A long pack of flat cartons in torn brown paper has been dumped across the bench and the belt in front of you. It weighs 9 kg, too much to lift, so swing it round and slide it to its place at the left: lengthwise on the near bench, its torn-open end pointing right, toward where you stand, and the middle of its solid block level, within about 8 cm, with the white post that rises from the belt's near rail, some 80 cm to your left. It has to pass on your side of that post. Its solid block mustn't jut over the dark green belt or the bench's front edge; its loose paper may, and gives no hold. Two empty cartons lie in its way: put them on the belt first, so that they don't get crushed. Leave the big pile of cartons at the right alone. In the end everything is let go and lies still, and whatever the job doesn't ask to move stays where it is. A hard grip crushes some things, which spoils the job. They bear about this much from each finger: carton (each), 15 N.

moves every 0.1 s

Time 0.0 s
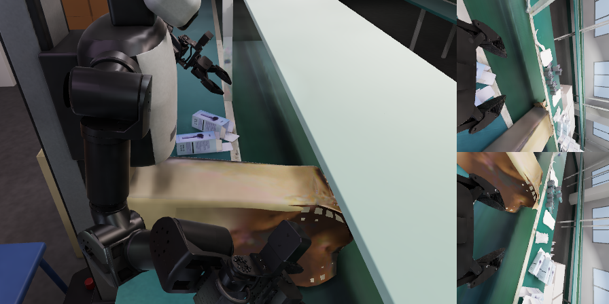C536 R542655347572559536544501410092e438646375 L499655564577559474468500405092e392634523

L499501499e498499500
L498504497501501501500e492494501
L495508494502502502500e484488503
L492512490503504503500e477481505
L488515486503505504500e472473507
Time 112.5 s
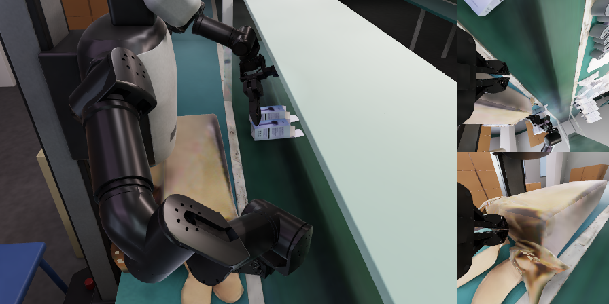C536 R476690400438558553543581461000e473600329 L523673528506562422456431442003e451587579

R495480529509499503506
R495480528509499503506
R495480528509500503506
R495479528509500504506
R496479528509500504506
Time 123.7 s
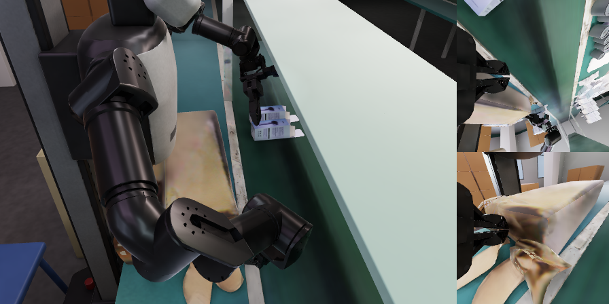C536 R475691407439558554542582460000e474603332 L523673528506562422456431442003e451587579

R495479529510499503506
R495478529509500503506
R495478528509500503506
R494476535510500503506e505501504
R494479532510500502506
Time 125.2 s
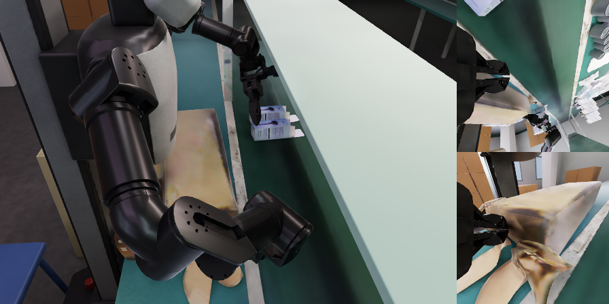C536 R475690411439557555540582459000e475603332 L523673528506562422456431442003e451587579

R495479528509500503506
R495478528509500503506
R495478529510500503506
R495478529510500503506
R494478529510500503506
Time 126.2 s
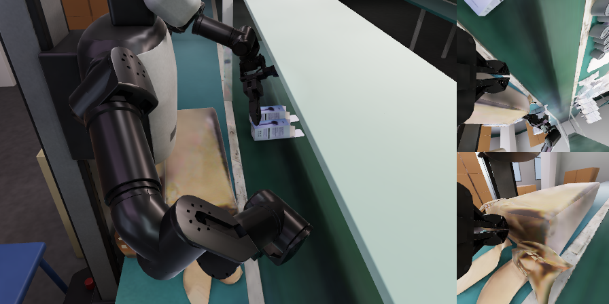C536 R474689413440557556539582459000e476603333 L523673528506562422456431442003e451587579

R494478529509500503506
R494477529509500503506
R494477529510500504506
R494477529510500504506
R494477529510500504506
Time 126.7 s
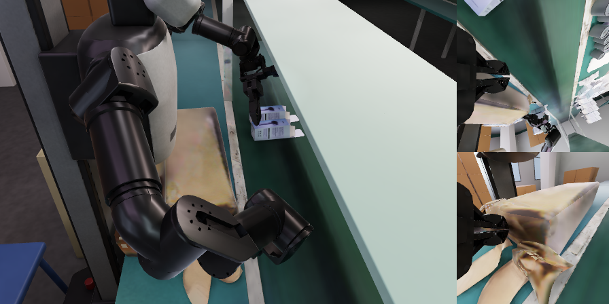C536 R474689414440557556539582459000e476603333 L523673528506562422456431442003e451587579

R493477529509500503506
R494477529509500503506
R494476529510500504506
R494476529510500504506
R493476529510500504506
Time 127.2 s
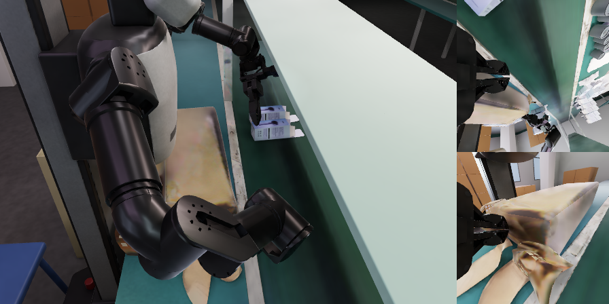C536 R474689415440557556538582458000e476603333 L523673528506562422456431442003e451587579

R493476529510500504506
R493476530510500504506
R493476530510500504506
R494475529509500504506
R494476529509500504506
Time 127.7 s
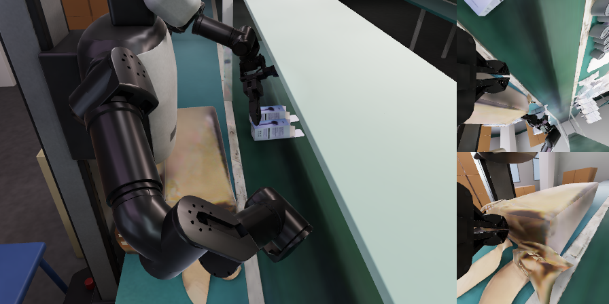C536 R473688416440556557538583458000e476604333 L523673528506562422456431442003e451587579

R494476529510500503506
R494476529510500503506e505499503
R494473533511501504506e506499503
R494476530510501503506
R494475532511501503506
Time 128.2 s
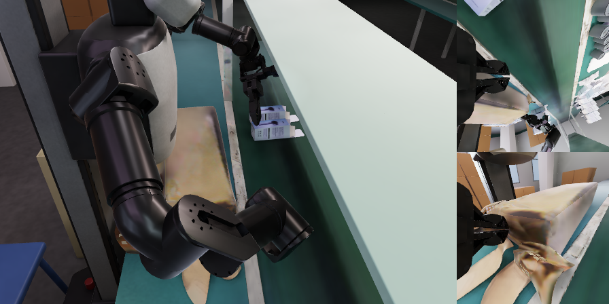C536 R473688416440556557537583458000e477603333 L523673528506562422456431442003e451587579

R495477530510500503506
R495476528510500503506
R494473532511500504506e507500504
R495478528509500503506
R496477527509500503506
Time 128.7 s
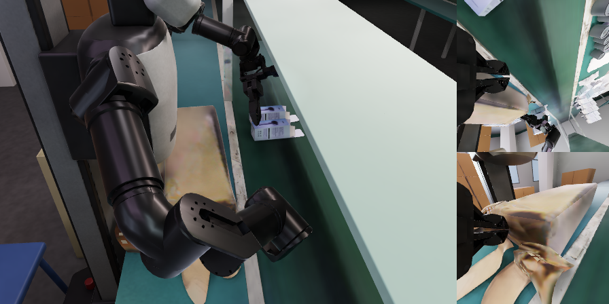C536 R473687417440556557537583458000e477603333 L523673528506562422456431442003e451587579

R497477526509500503506
R500500500500500500506
R500500500500500500506
R500498502501500500506
R500498502501500500506
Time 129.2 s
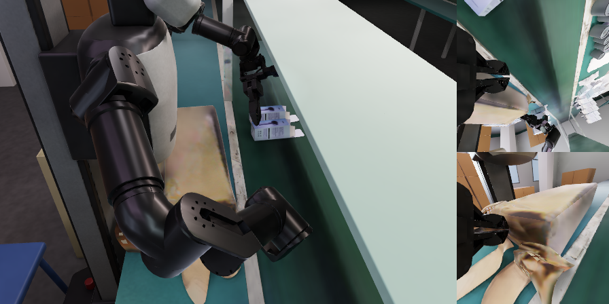C536 R473688417440556557537583458001e477602333 L523673528506562422456431442003e451587579

R500498502501500500506
R500498502501500500506
R500498502501500501505
R500498502501500501505
R500498502501500500505
R500498502501500500505
R500498502500500500505
R500498502500500500505
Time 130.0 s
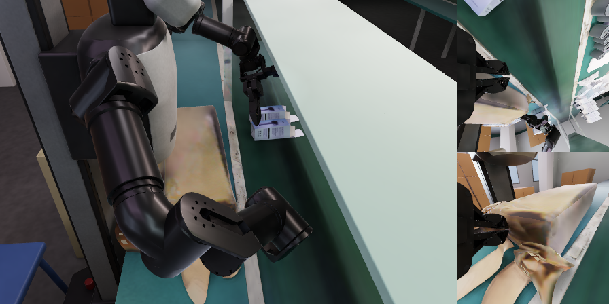C536 R473687417440556557536583458001e477602333 L523673528506562422456431442003e451587579

R501501501503500501505
R502503500504499501505
R503506499504500501505
R503507498503500501505
R502507496502500501505
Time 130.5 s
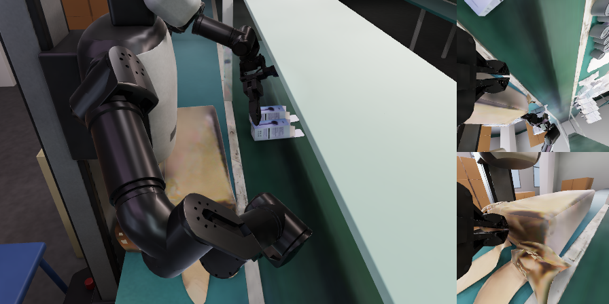C536 R474688417438550561535587465002e478603334 L523673528506562422456431442003e451587579

R502507495502500501505
R502507495
R501507497
R501507498
R501508498
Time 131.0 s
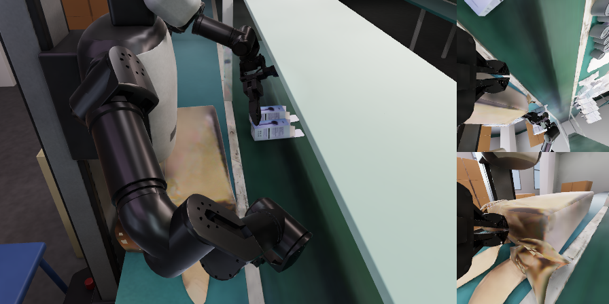C536 R475690417438548562534588466003e478605335 L523673528506562422456431442003e451587579

R501508498
R501507499
R502507499
R502508499
R501508498
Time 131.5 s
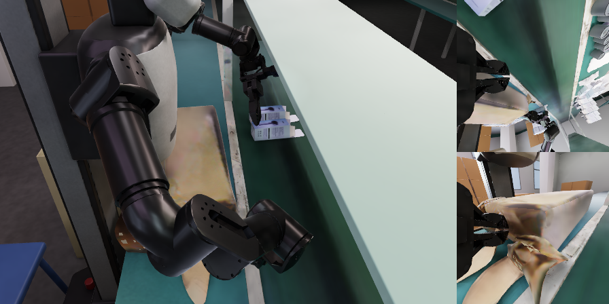C536 R476692418438548562534588466003e479606336 L523673528506562422456431442003e451587579

R500505497
R500504497
R500503497
R500503497
R500503497
R500503497
R500502498
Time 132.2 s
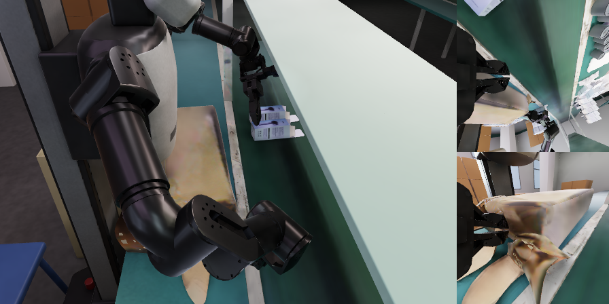C536 R476693417438548562534587466003e479606336 L523673528506562422456431442003e451587579

hold
hold
R500495502
R499491505
R500489510
R500490513
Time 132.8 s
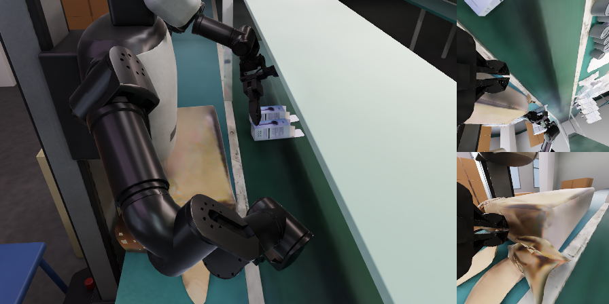C536 R475692418438550561534587464003e479606336 L523673528506562422456431442003e451587579

R500491515
R499490518503499499500
R499489520504499500500
R499488521505500500500
R499488521506500500500
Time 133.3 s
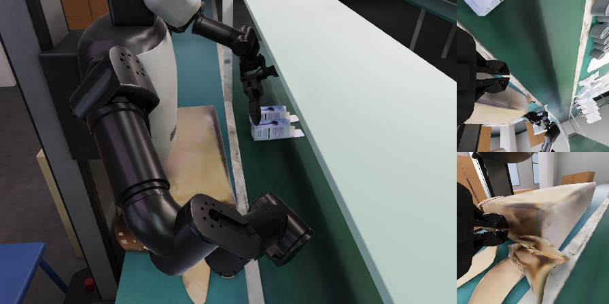C536 R475692418438553558535585460002e479606336 L523673528506562422456431442003e451587579

R499487522507500501500
R499485526508500501500e503504505
R498487524507499500500
R498486524507500500500
R498484528508500501505e504503505
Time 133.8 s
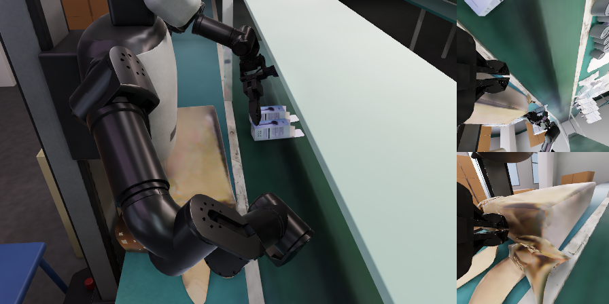C536 R475692418439553559535585460002e479606336 L523673528506562422456431442003e451587579

R498485526507499501500e504503505
R497485527507499500500
R495479546511499501500e506508509
R500500500500500500500
R500500500500500500500
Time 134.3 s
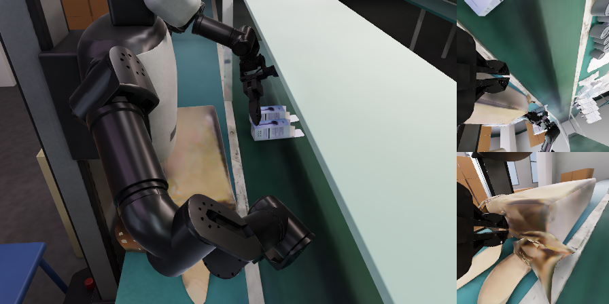C536 R475693415439554558534584457003e479605335 L523673528506562422456431442003e451587579

R501501496
R502502494
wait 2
R501499501
R501499501
R500499503505499500500
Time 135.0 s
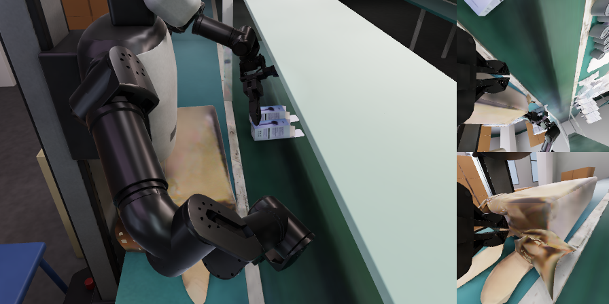C536 R475693414439554558534584458003e478605335 L523673528506562422456431442003e451587579

R500499505509499500500
R498500503508499500500
R497501502504499501500
R497501503
R498501505
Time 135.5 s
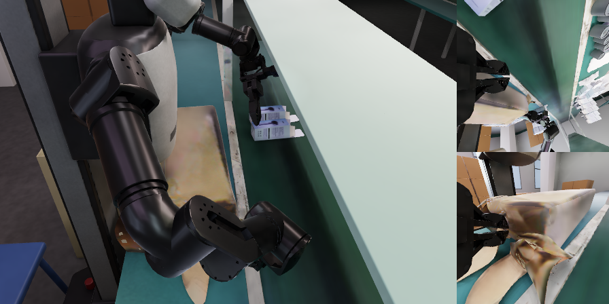C536 R475693416438549561535587466003e478606336 L523673528506562422456431442003e451587579

R499500503
R499500503
R499500504
R499500505
R499500504
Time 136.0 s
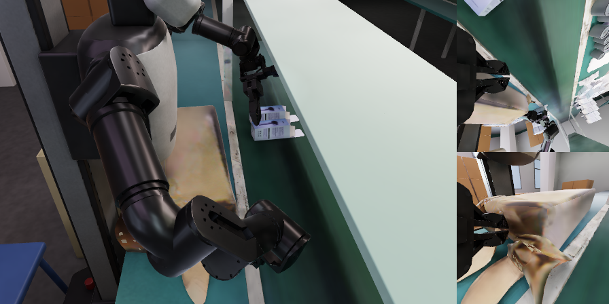C536 R475693418438549561535587466003e479607336 L523673528506562422456431442003e451587579

R499500504
R499500505
R499499506
R500500500
R500500500500500500500
